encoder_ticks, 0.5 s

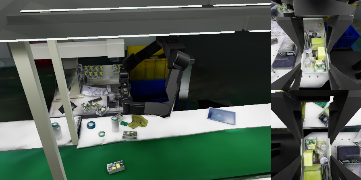R joints -50 11 69 -87 -52 24 70, 380 99 103, 1 46 -89, 100 0 1, 49. L joints 28 -40 -36 79 35 -70 -12, 379 139 98, 0 -90 -43, -100 0 -1, 48. Camera 455 1631 1210, -9 -82 -56, -99 10 0
1484,2176,2834,1063,1454,2322,2843,49,2370,1593,1640,2950,2442,1246,1914,48

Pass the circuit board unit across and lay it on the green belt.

1484,2175,2834,1063,1454,2323,2843,79,2372,1594,1640,2948,2442,1244,1914,5
